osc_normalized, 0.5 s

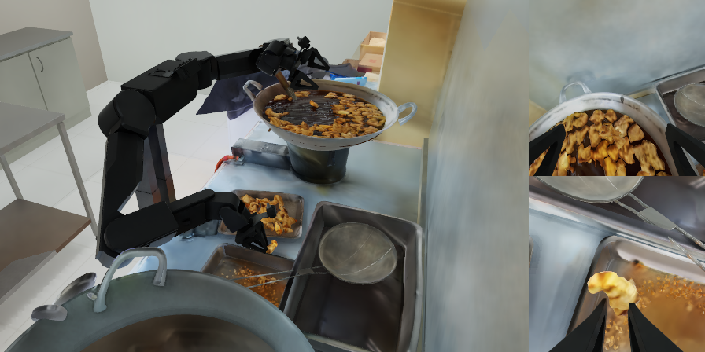R 421 -229 110, 61 6 -79, 27 -95 13, 21. L 458 202 481, 94 0 -35, -12 -94 -31, 99. Camera 698 -1001 924, -28 78 -56, 94 34 0

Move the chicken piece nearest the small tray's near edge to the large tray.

[-0.053, -0.411, -0.133, -0.090, 0.054, -0.148, 0.64, 0.000, 0.000, 0.000, 0.000, 0.000, 0.000, -0.98]
